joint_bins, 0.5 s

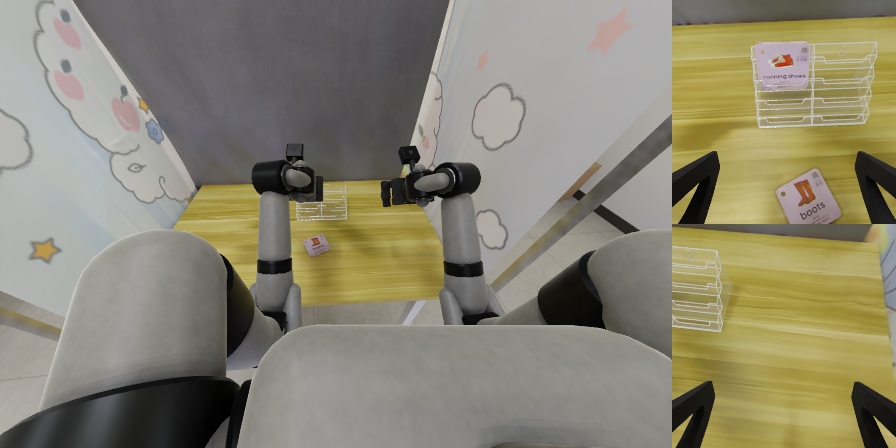R joints -1 3 -7 -136 23 89 19, 556 -120 204, 72 11 -69, 16 -99 1, 89. L joints 0 -2 -2 -135 17 89 19, 567 163 205, 73 1 -68, 1 -100 0, 89. Torso joints 608. Base. Camera 63 59 588, 70 0 -72, 0 -100 0

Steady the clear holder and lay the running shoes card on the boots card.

128 128 128 128 128 128 128 253 128 128 128 128 128 128 128 251 128 147 126 126
